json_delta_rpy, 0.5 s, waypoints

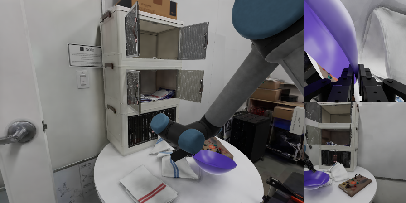R 547 -19 126, 2 -70 -71, 55 60 -58, 5. Camera 130 501 538, 80 -55 -23, -57 -82 1

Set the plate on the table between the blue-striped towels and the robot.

{"arm": {"position": {"x": -63.1, "y": -10.4, "z": -52.5}, "rotation": {"roll": -10.7, "pitch": -3.8, "yaw": -7.8}, "grip": 0.00}}
